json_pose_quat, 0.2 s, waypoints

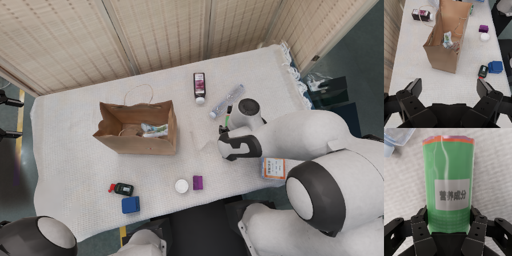R 386 -228 41, -1 0 -100, -34 -94 0, 56. L 463 444 441, 0 -57 -82, -100 0 0, 85. Camera 153 12 1008, 30 -7 -95, -21 -98 0
{"right": {"position": [0.386, -0.228, 0.041], "rotation": [0.000, -0.985, 0.171, 0.005], "gripper": 0.056}, "left": {"position": [0.463, 0.444, 0.441], "rotation": [0.212, 0.675, -0.674, 0.211], "gripper": 0.085}}

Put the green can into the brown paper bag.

{"right": {"position": [0.389, -0.228, 0.038], "rotation": [0.000, -0.986, 0.167, 0.001], "gripper": 0.016}, "left": {"position": [0.462, 0.444, 0.442], "rotation": [0.213, 0.675, -0.674, 0.212]}}
